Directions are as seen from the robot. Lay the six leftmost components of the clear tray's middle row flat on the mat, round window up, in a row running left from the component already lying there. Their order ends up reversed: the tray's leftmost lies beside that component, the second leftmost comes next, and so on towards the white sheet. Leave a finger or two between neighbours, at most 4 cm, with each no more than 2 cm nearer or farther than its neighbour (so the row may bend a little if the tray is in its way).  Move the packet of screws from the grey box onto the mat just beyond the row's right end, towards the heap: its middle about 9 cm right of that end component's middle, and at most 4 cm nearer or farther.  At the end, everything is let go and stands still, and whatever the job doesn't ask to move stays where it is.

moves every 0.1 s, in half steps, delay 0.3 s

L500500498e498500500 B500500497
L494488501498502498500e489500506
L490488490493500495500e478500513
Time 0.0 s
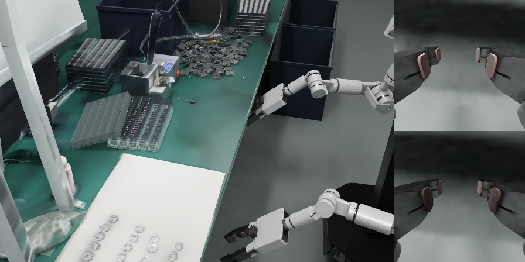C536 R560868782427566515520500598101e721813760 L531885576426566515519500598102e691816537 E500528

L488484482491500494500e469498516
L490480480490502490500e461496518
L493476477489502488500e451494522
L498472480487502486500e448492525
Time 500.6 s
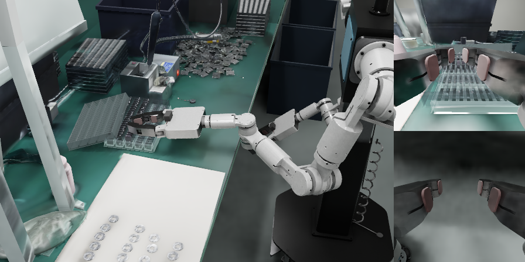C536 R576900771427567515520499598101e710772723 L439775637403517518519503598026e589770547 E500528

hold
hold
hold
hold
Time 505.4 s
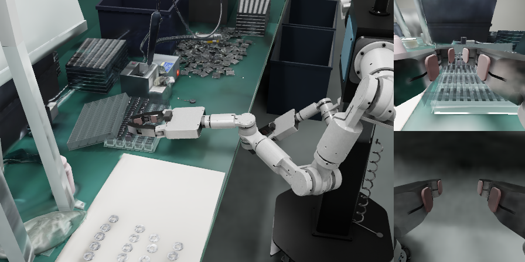C536 R576900771427567515520499598101e710772723 L439775637403517518519503598033e589770547 E500528

hold
L500500500500500500505
hold
hold
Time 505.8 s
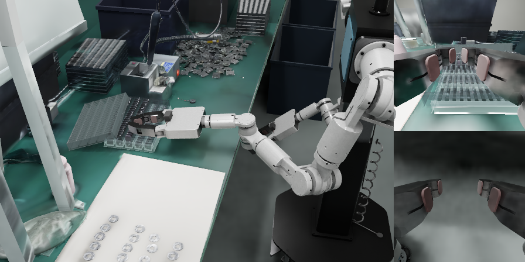C536 R576900771427567515520499598101e710772723 L439775637403517518519503598030e589770547 E500528

hold
hold
hold
L500500500500500500505
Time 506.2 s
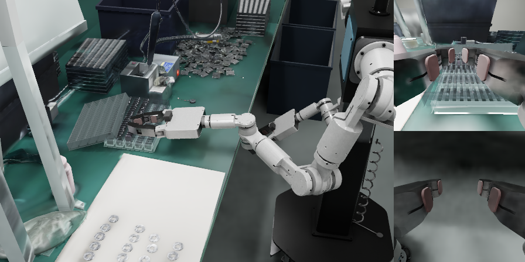C536 R576900771427567515520499598101e710772723 L439775637403517518519503598025e589770547 E500528

hold
hold
hold
hold
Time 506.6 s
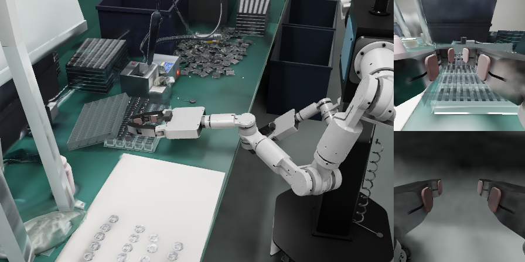C536 R576900771427567515520499598101e710772723 L439775637403517518519503598032e589770547 E500528

L500500500500500500505
L498500500500500500505
L494500501
L494500501
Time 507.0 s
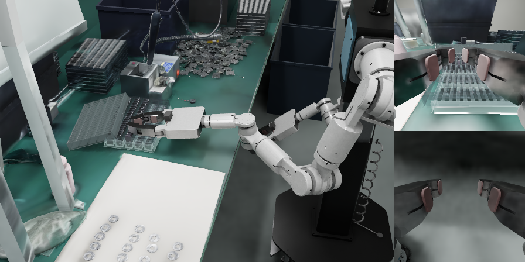C536 R576900771427567515520499598101e710772723 L439775637403517518519503598033e589770547 E500528

hold
L498502500500500500505
L498504500500500500505
L498506500
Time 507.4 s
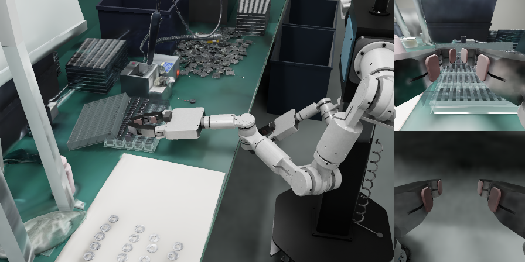C536 R576900771427567515520499598101e710772723 L438776637403517518519503598031e589770547 E500528

L498506500
L498504500
L498504500500500500505
L498504500
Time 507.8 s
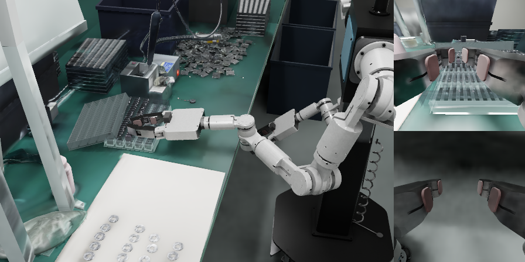C536 R576900771427567515520499598101e710772723 L438777637403517518519503598025e589770548 E500528

L498504500
L500504500
L500504498
hold
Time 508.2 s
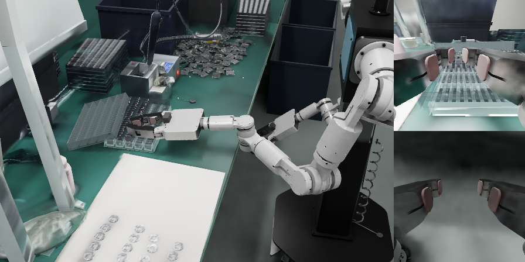C536 R576900771427567515520499598101e710772723 L437777637403517518519503598031e588769548 E500528

hold
hold
hold
hold
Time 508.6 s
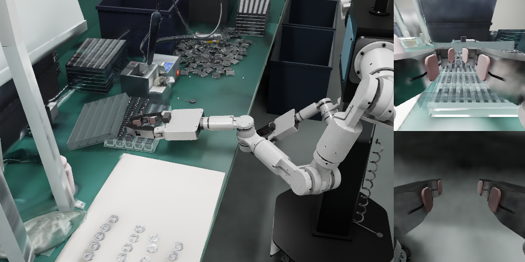C536 R576900771427567515520499598101e710772723 L437777637403517519519503598030e588769548 E500528

hold
L500498502
hold
L498496502
L498496502
L500496500
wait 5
L498498500
L498496500
L498496500500500500491
L498500500500500500491
hold
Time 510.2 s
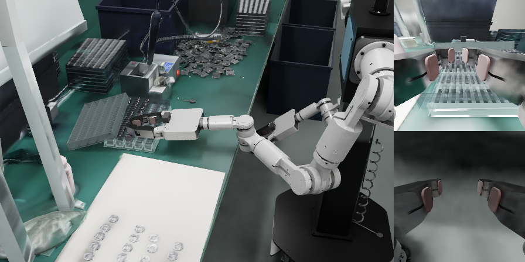C536 R576900771427567515520499598101e710772723 L437777637403517519519503598026e588769548 E500528

hold
hold
hold
hold
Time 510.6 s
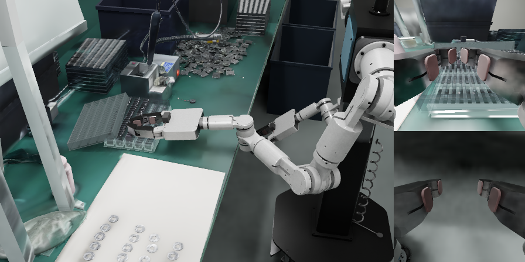C536 R576900771427567515520499598101e710772723 L437777637403517519519503598019e588769548 E500528

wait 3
L500500500500500500512
L498502500500500500512
L498504500
L500502500500500500505
L502502500
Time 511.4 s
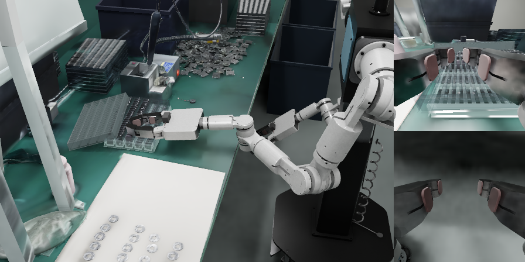C536 R576900771427567515520499598101e710772723 L437777637403517518519503598030e588769548 E500528

L504502499
L504500499
L504500499
L504502499
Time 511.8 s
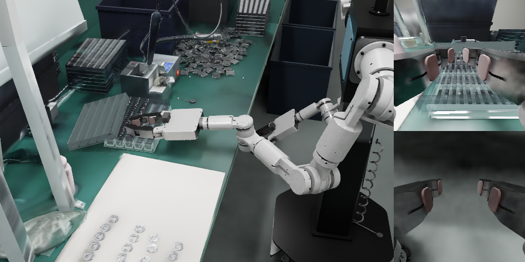C536 R576900771427567515520499598101e710772723 L437777637403517518519503598031e588769548 E500528

L504502499500500500505
L504498499
hold
hold
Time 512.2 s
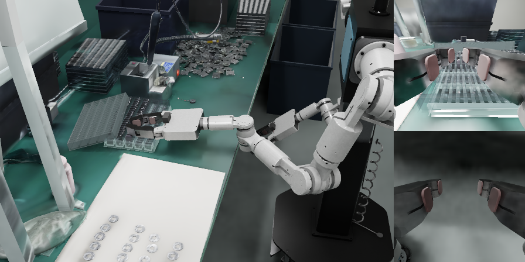C536 R576900771427567515520499598101e710772723 L437777637403517518519503598033e588769548 E500528

hold
hold
hold
hold
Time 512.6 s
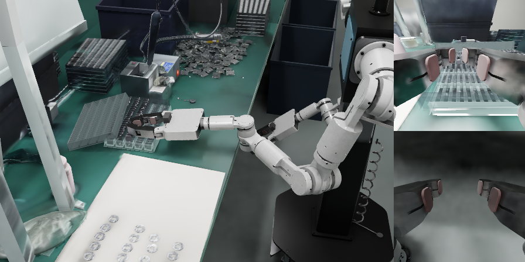C536 R576900771427567515520499598101e710772723 L438777637403517518519503598032e589770548 E500528

hold
hold
L500498500500500500505
hold
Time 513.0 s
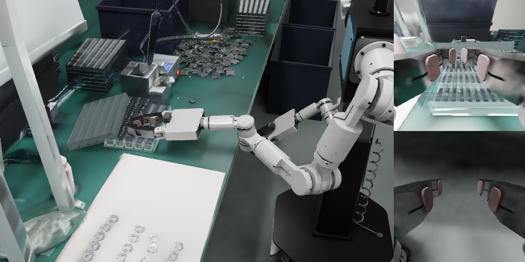C536 R576900771427567515520499598101e710772723 L438777637403517518519503598027e589770548 E500528

hold
hold
hold
hold
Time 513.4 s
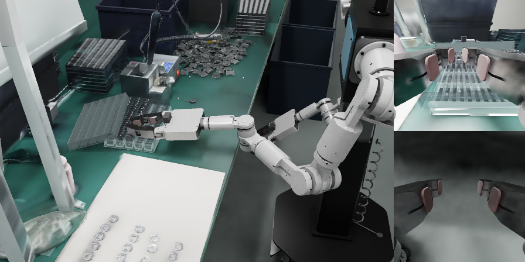C536 R576900771427567515520499598101e710772723 L438777637403517518519503598031e589770548 E500528

hold
hold
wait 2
L500500500500500500506
L500500500500500500505
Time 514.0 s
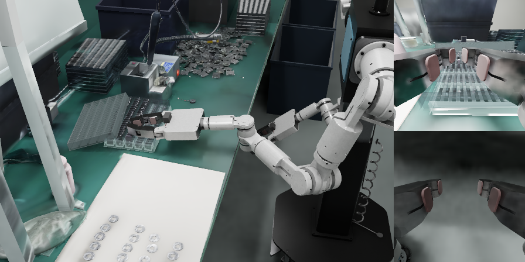C536 R576900771427567515520499598101e710772723 L438777637403517518519503598025e589770548 E500528

hold
hold
hold
L500500500500500500505
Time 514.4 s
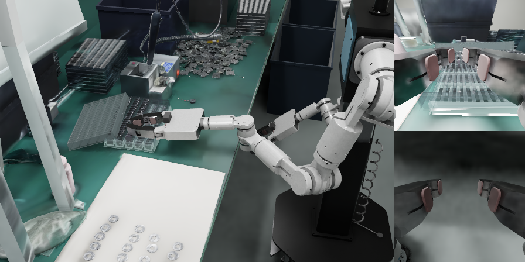C536 R576900771427567515520499598101e710772723 L438777637403517518519503598027e589770548 E500528

L500500500500500500505
hold
hold
hold
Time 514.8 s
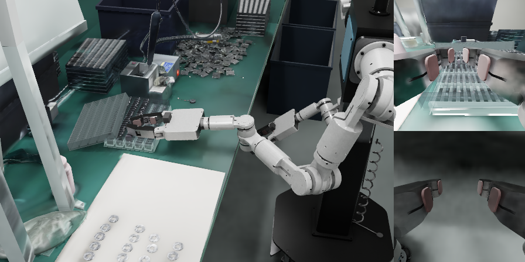C536 R576900771427567515520499598101e710772723 L438777637403517518519503598033e589770548 E500528

L500500500500500500505
hold
hold
hold
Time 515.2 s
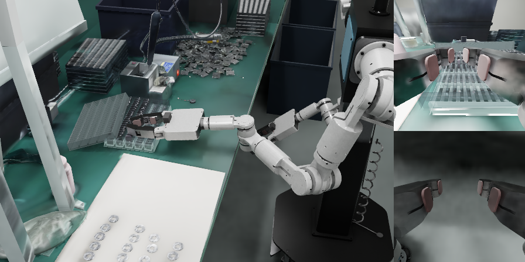C536 R576900771427567515520499598101e710772723 L438777637403517518519503598031e589770548 E500528

L500500500500500500505
L500500500500500500505
hold
hold
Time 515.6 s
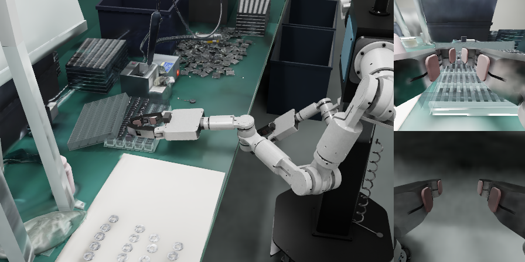C536 R576900771427567515520499598101e710772723 L438777637403517518519503598033e589770548 E500528

hold
L500500500500500500505
L500500500500500500505
hold
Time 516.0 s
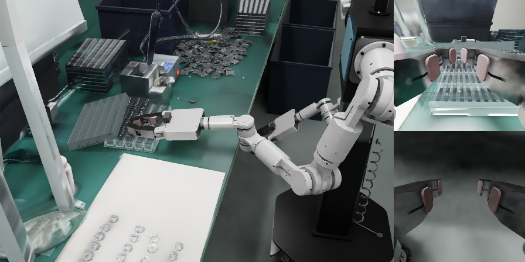C536 R576900771427567515520499598101e710772723 L438777637403517518519503598027e589770548 E500528

hold
hold
L498500500500500500505
L500500500500500500505
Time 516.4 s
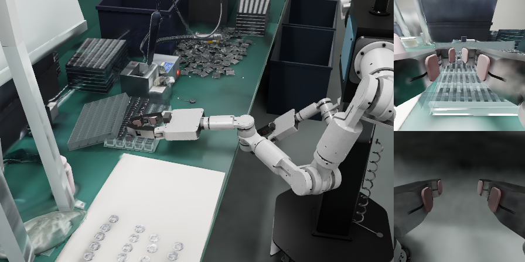C536 R576900771427567515520499598101e710772723 L438777637403517518519503598025e589770548 E500528

hold
hold
hold
L500500500500500500505
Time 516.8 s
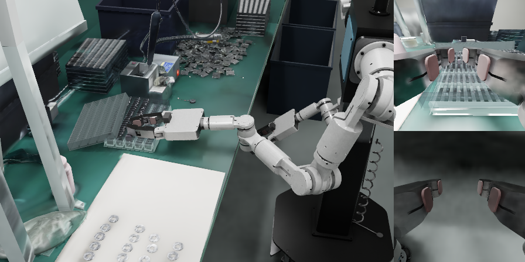C536 R576900771427567515520499598101e710772723 L438777637403517518519503598028e589770548 E500528

L500494500500500500505
L500488500
L500484500
L502480500500500500505
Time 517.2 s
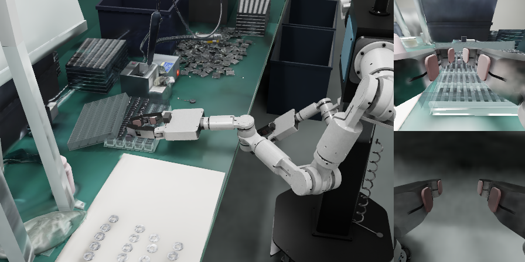C536 R576900771427567515520499598101e710772723 L438777637403517518519503598029e589770548 E500528

L502480510500500488539
L502482520497500474537
L502480520500500482509
L500482522504500489520
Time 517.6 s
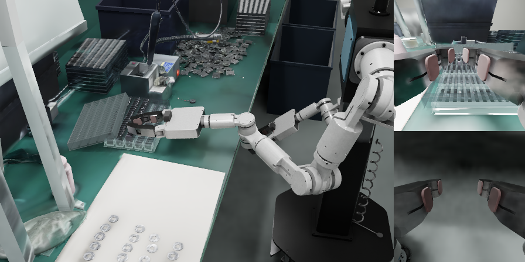C536 R576900771427567515519499598101e710772723 L438776636404522517519504598055e587769549 E500528

L500496522499498486524
L502500522499498486505
L501492524502500487500
L500494518502500489500e468472514
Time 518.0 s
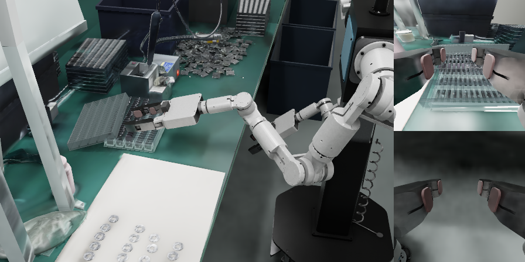C536 R576900771427567515519499598101e710772723 L439773641408535517518501598086e582764556 E500528

L501494514500498492520e467470509
L501496514500500490520
L500498512500500490505
L502498512500498492500
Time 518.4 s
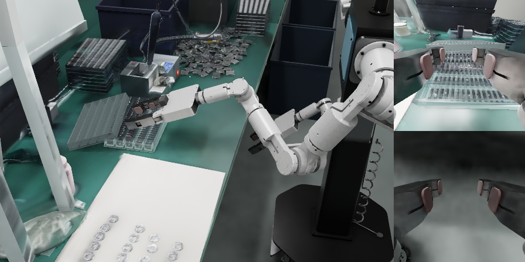C536 R576900771427567515519499598101e710772723 L439772644411542516517499598096e577759562 E500528

L500496510501498494500
L502498512501500494500e473476499
L502498510501500494500e472474493
L499494506499500496500
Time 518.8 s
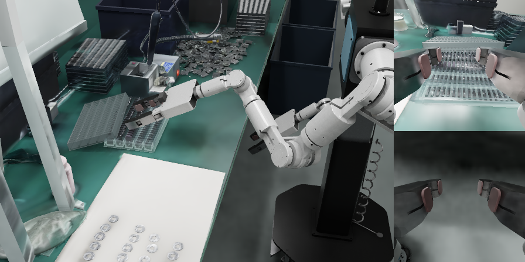C536 R576900771427567515519499598101e710772723 L440772647414548516517497599101e573755565 E500528

L499498504
L501500506500500498500
L505502505499500496500e487486498
L503500504e485486495
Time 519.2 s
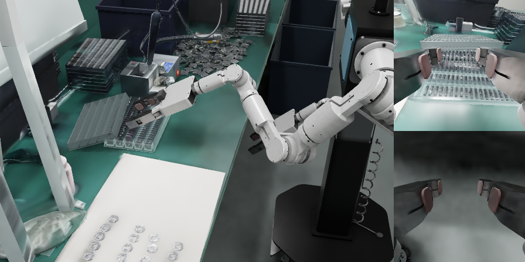C536 R576900771427567515519499598101e710772723 L440772649415551516516497599101e570751566 E500528

L501498504500500498500
L503502504
L502502502501500496500
L503502504
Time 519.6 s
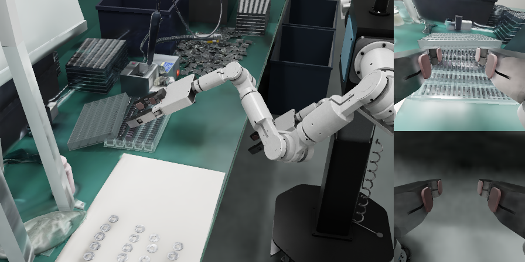C536 R576900771427567515519499598101e710772723 L440772649417553515516497599101e568749566 E500528

L503498504
L505500503500500498500
L500502502e487486498
L494498503e485484497
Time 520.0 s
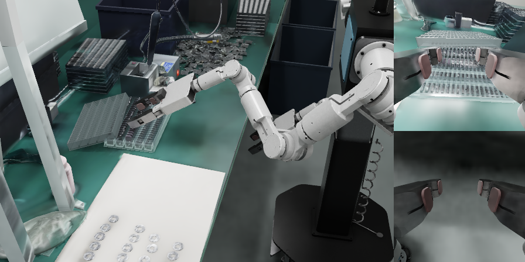C536 R576900771427567515519499598101e710772723 L441773650418555516516495599101e567748567 E500528

L494496499
hold
hold
hold
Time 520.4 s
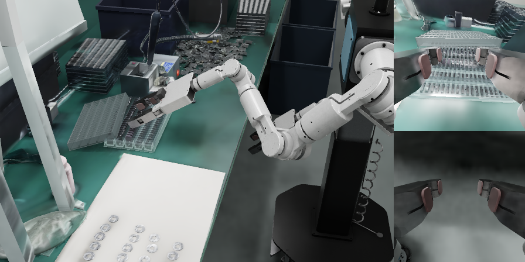C536 R576900771427567515519499598101e710772723 L441773650418555516516496599101e566746567 E500528

hold
L500502500
L498506502
L498506502
L498506500
L498504500
L500504500
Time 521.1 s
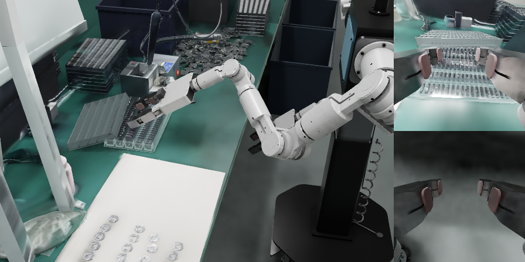C536 R576900771427567515519499598101e710772723 L441773651418556516516496599101e566746567 E500528

L500506500
L500506500
L500504500
L500504500
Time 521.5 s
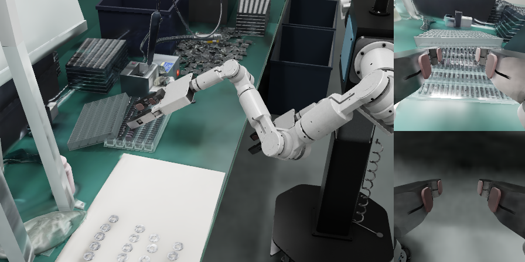C536 R576900771427567515519499598101e710772723 L440774651418555516516495599101e566746567 E500528

L500506500
L500504500
L502504498
L502506500
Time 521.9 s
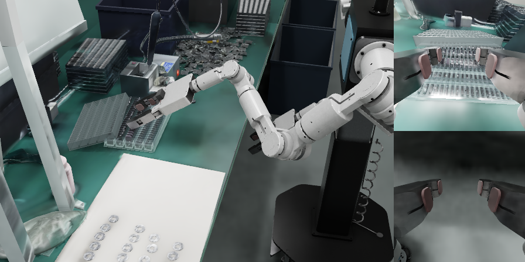C536 R576900771427567515519499598101e710772723 L440775651418555516516495599101e566747567 E500528

L500504500
hold
hold
hold
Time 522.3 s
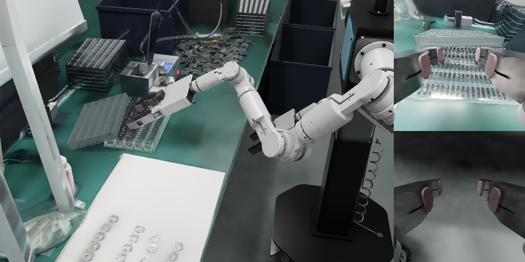C536 R576900771427567515519499598101e710772723 L440775651418555516516496599101e566747566 E500528

L498502502
L498504502
L498504500
L496502501
L496502501
L496502501
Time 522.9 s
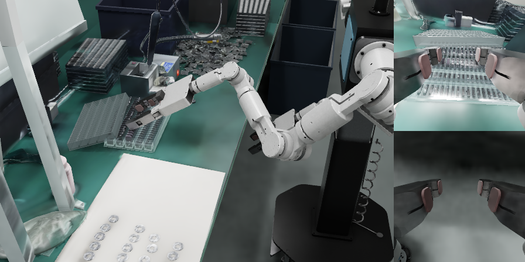C536 R576900771427567515519499598101e710772723 L439775651418555516516496599101e566747566 E500528

hold
L498502500
L496504501
L496504501
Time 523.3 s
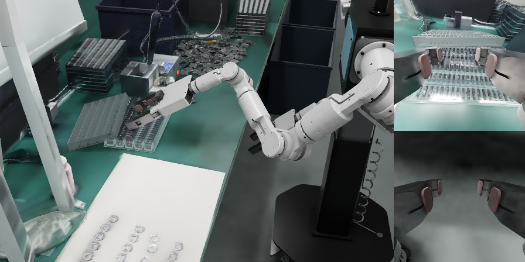C536 R576900771427567515519499598101e710772723 L439775651418555516517496599101e566747566 E500528

L496502501
L498504500
L498502500
hold
